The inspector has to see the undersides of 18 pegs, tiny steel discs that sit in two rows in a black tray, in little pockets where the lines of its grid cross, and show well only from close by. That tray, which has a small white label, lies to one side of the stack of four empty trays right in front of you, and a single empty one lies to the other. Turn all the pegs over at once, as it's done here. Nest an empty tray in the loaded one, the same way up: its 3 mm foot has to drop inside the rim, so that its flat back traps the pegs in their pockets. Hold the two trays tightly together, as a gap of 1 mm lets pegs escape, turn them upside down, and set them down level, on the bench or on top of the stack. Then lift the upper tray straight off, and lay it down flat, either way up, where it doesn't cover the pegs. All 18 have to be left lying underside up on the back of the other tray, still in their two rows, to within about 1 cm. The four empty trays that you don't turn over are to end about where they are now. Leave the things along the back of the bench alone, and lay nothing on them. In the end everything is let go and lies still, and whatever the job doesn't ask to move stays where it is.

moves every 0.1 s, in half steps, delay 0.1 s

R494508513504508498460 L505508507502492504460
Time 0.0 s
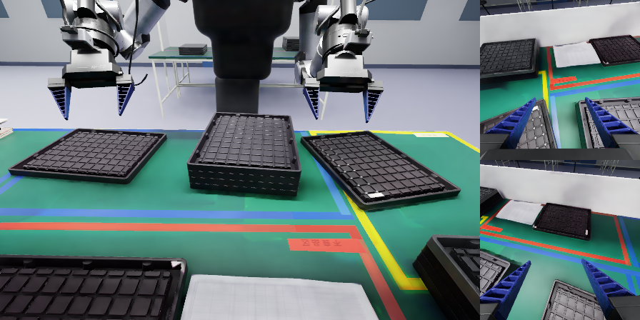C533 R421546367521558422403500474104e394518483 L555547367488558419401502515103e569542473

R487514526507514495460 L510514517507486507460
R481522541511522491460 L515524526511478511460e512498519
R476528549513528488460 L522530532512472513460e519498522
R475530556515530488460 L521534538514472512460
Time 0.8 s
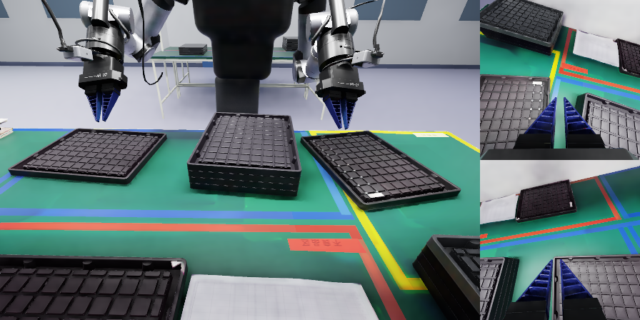C533 R412557385503570429402516511016e400522495 L563558378506569428404485477016e567543480

R473530558515530488500 L523532535514470512500
R473528558515530488500 L523532539514468514500e507498507
R475528560515532488500 L521532538514470514500e523496507
R477528559515532488500 L523532541516470512500
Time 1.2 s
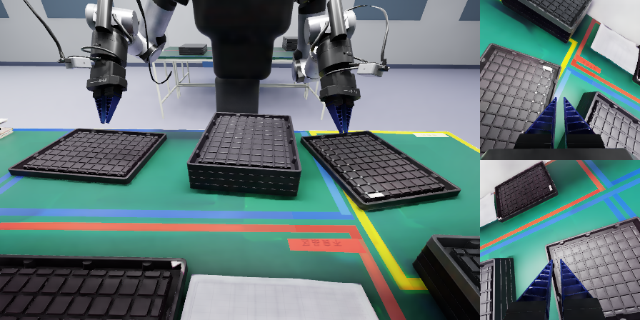C533 R407563397495578437409522535016e405524501 L568564386514577438414479454016e567543482

R477528561515532488500 L522530544514468514500
R477528561515532488500 L522530548514468514500e512496515
R480528563515530488500 L522530550514468514500e526494515
R482526565515530488500 L520526550514472512500
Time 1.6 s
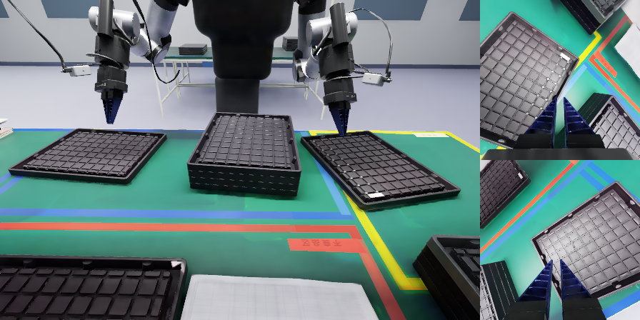C533 R402570410489585448422525558016e409525506 L573571395519585450430476433016e568542484

R484524564515532488500 L521526552514470514500
R486524566515532488500 L521524554512468517500e514496518
R486524568514532486500 L521524556514468514500e527492521
R491514539509518493500 L516514532509482505500
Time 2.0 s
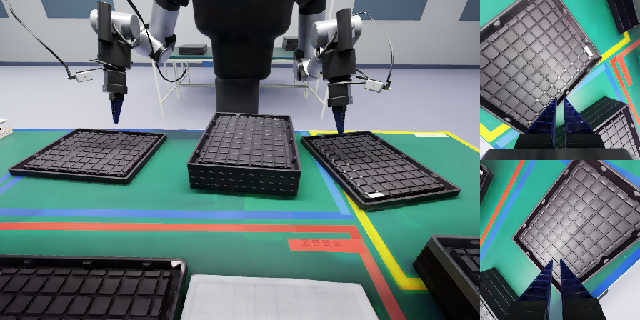C533 R399575423486591461440524577016e412525510 L577576406519591463450477416016e570542487

R491514541509518493500e495482521 L512514533507482507500
R491520560513528488500e496478529 L516520550512474513500e566478526
R490516546509518495500 L513512537509482509500e583472520
R491514543509518495500 L517512540509484505500
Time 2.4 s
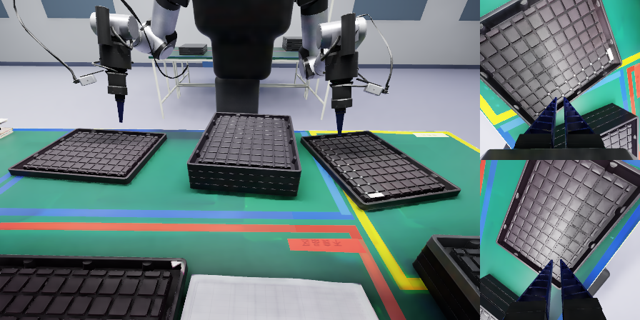C533 R398578433487594470455522587016e413522515 L580579413518595472466480408016e577539491

R493518559513526488500 L513518555512474513500
R496514545509518491500e493478521 L513512541509482509500e545476523
R494512547509520493500e489472526 L517510540509484507500
R496518565515526490500 L513516557511474511500
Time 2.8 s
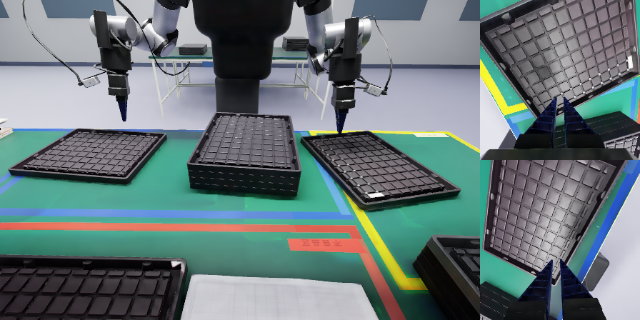C533 R397581441489596476467519593016e414520518 L582581421515597480479484404016e585535495

R496514549511518493500 L511512543509480507500e520482528
R498512547509518493500 L511510543509482509500e522478530
R497514559511526491500e497472527 L515512553509476511500
R496512549511520493500e489468524 L515510542507480507500
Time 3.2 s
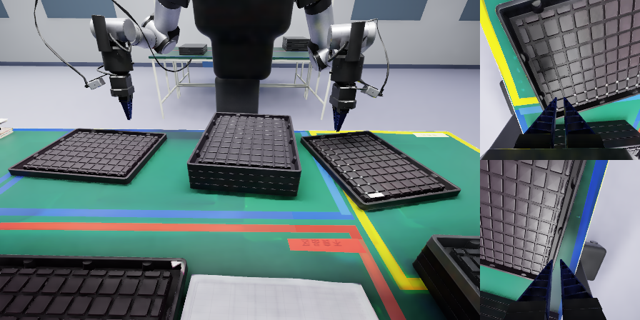C533 R396584453493599486485512598016e415517522 L585584432510599490497490401016e589531501

R495512543509514495500 L508510535507484507500e521476526
R501512538507516493500 L508510535507484507500e531470526
R499510538507516493500 L512510535507488505500
R498508531507512495500e490476513 L507506527505488505500
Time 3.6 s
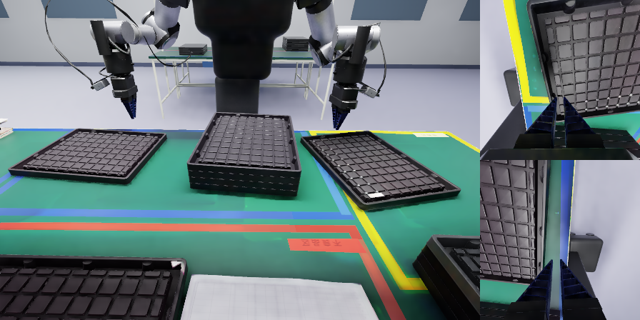C533 R396586461496600493497507600016e415513526 L587586440505600496509495401016e591527507

R497506523506510497500e483474512 L504504520504490503500e524476513
R499504520504506498500 L504504516504492503500e536468512
R502504518504506498500 L504504516504496503500
R500504516504506498500 L502504514502496504500
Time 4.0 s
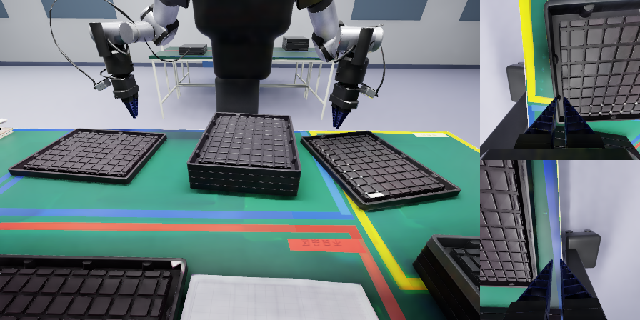C533 R396587465498600496504504600016e413510528 L588587444503600499516499401016e595523510

R498504514504506498500 L503504510500494502500e525472509
R498504514504506498500e491482507 L503504510502494502500e533466508
R500504514502506498500e491480507 L504504516504496501500
R500504514 L501504512
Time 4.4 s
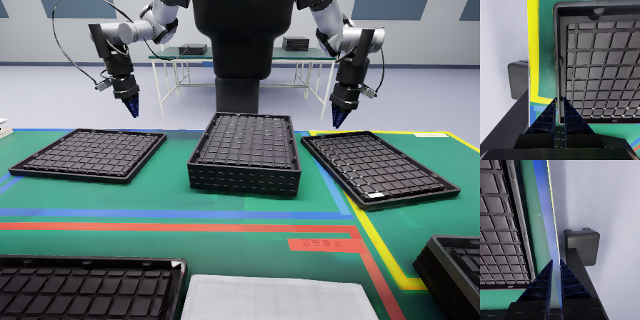C533 R395588468500600498508502600016e413509529 L589588446501600501520500402016e599519511

R501502508 L501502506e515482504
R502502504 Le516484500
hold
hold
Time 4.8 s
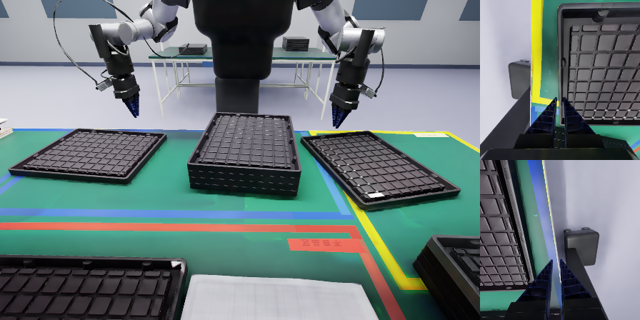C533 R395588469500600499509501600016e412507529 L590588447501600501521501402016e601516512

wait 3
R489498491500492500500
R476498483500484500500
R460494467498474502500
R448492458497466504500
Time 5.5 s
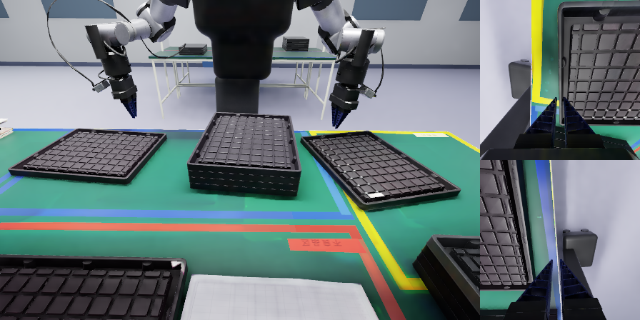C533 R393588467501600499500501600016e409507527 L589588447501600501521501402016e601516512

R444492453497464504500
R446492454497464504500
R446492454497464504500
R448494456497464504500
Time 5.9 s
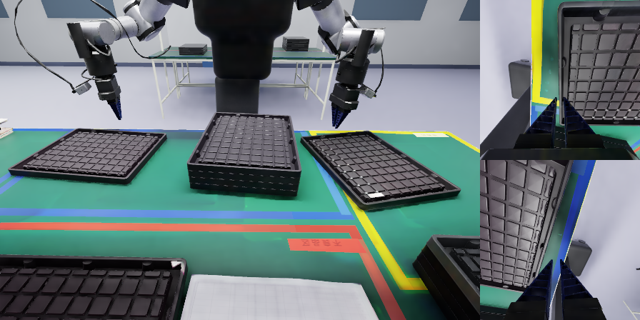C533 R382586459498600497472503596016e400505519 L589588447501600501521501402016e601516512

R446496454497464504500
R448496454496464502500
R448496454496464502500
R446498456497466504500
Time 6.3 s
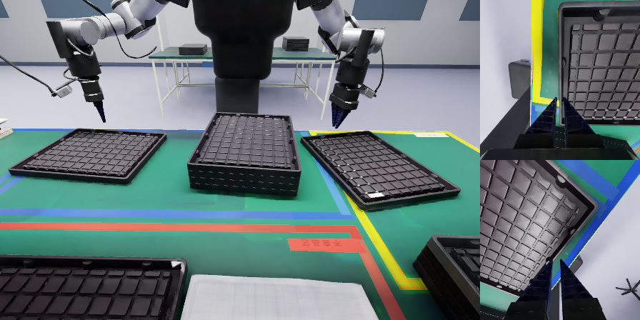C533 R371586450497600494447504584016e392503511 L589588447501600501521501402016e601516512

R446500456499466504500
R448502454498464502500
R448502454496464502500
R448502456497466504500
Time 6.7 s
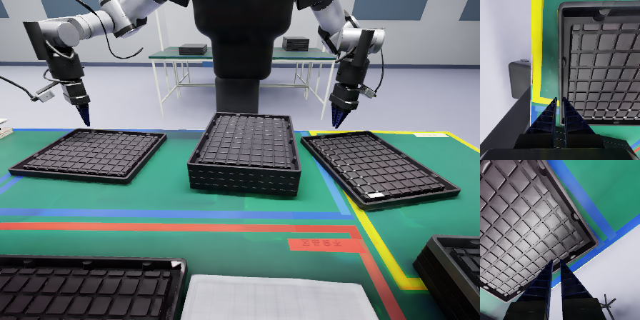C533 R360586441497600491425504566016e387501501 L589588447501600501521501402016e601516512

R448504456497466504500
R448504454496464502500
R446506454496464502500
R450504458496468502500
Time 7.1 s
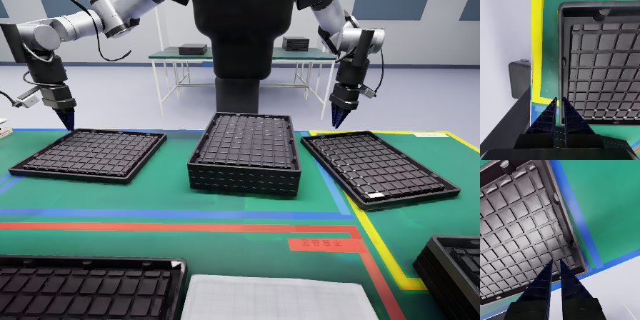C533 R350588433498599488410503543016e384500491 L589588447501600501521501402016e601516512

R470502471498482502500
R475502477498486502500
R473502477498482502500
R475500475498486502500
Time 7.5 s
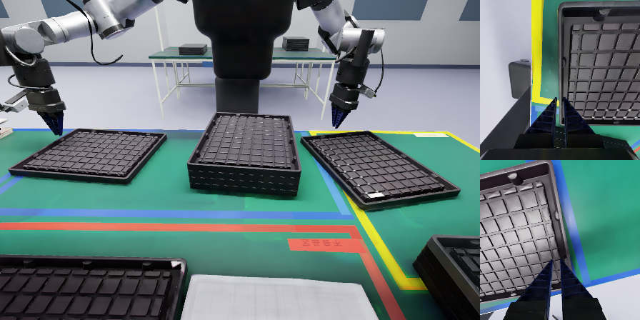C533 R343589428498599487404502527016e383501482 L589588447501600501521501402016e601516512

R479498478498488502500
R484498484498490502500
R486498488498494500500
R488498487500494500500
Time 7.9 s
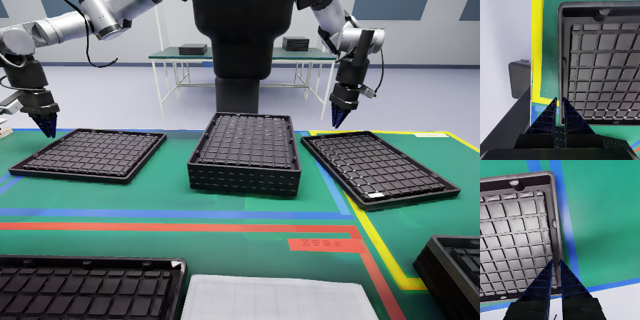C533 R339590425499599486402501519016e383501476 L589588447501600501521501402016e601516512

R488498487500494502500
R488498487498492502500
R486498488498492500500
R491496489
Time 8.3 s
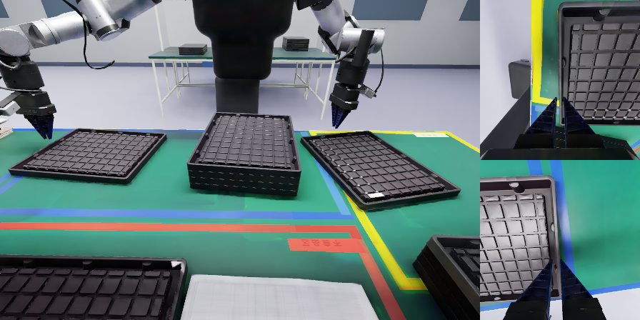C533 R337590423499599486401501513016e384501473 L589588447501600501521501402016e601516512

R497496492
R498496496
R498496496
R500496496
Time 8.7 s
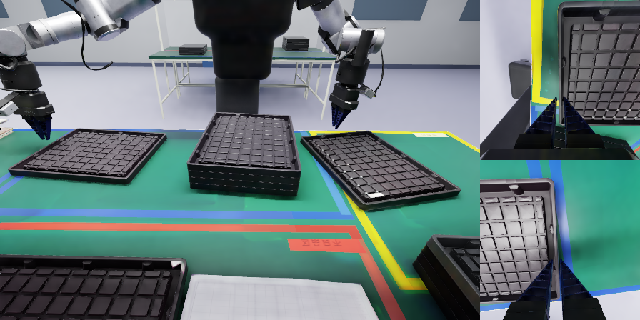C533 R336590423500599485401501512016e384501470 L589588447501600501521501402016e601516512

R500496496
R500496498
hold
hold
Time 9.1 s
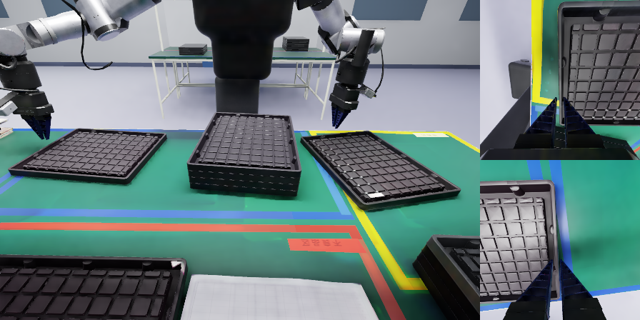C533 R336590422499599485401501512016e384500470 L589588447501600501521501402016e601516512

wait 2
R500502498 L502504500
R500506498 L504508500
R500508498 L504510501
R502512500 L506510501e520480498
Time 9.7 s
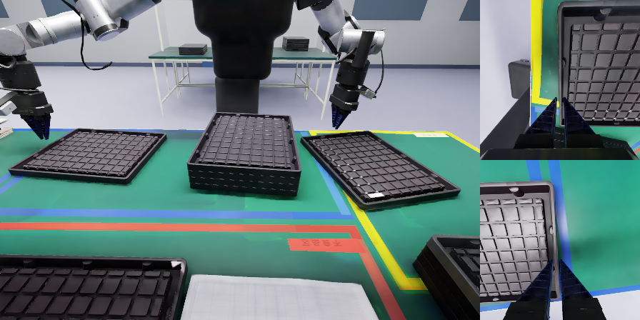C533 R336590422499599485401501512016e384500470 L590589447500600501521501402016e601516512

R502508500 L504508501e524476497
R504508500500498502500 L504508503
R502510498 L502510504500502502500
R504512500 L506510503
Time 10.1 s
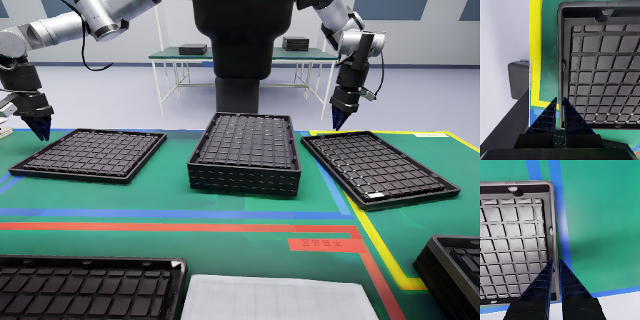C533 R336591422499599485401500512016e384501470 L590591447500600501521501402016e604513512

R502510500 L506510503
R502508500 L504506500
R502510500 L502508500e507496495
R502514500 L500510498e505496495
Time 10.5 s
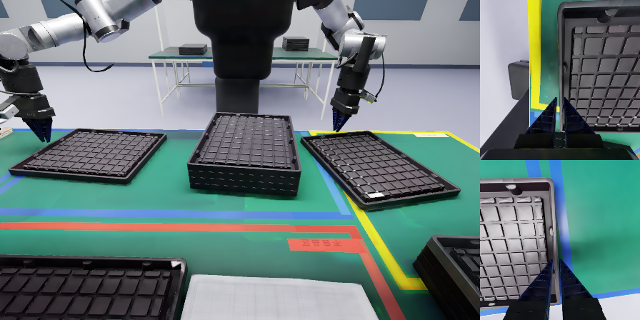C533 R336592422498599485401500512016e384502469 L591592447500600501520501402016e604513512

R502514500 L500512502
R502512500 L502508500
R502512500 L502508498
R502514500 L500510498
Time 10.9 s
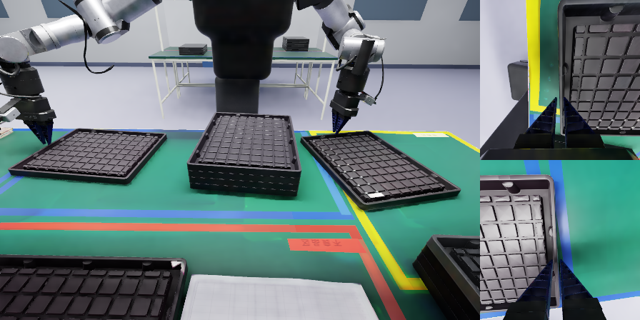C533 R336594422498599485401500512016e385502468 L591594448500600501520501402016e604513512

R502514500 L500512498
R502512500 L500510498
R502512500 L500508498
R502514500 L500510498
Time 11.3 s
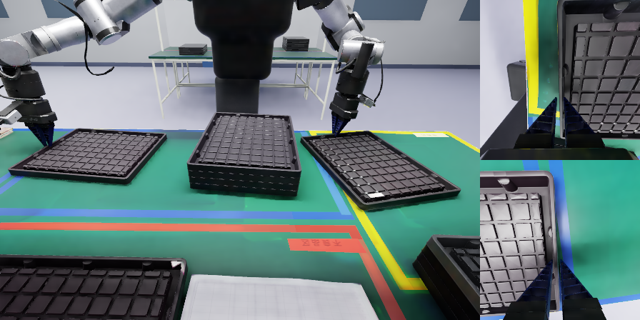C533 R336596422498599485401500512016e386503467 L591596448500600501520501402016e604513512

R504512500 L500508498
R504510500 L500508498
R502510500 L500508496
R502512500 L500508498
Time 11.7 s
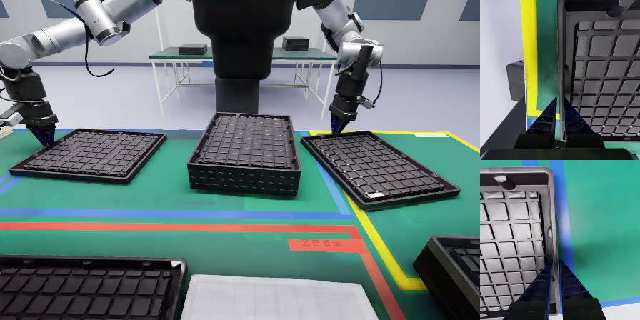C533 R336598422498599485401500512016e386504466 L591598448500600501520501402016e603514512

R502512500 L502508498
R502512500 L502508498
R500500500 L500500500
R500500500
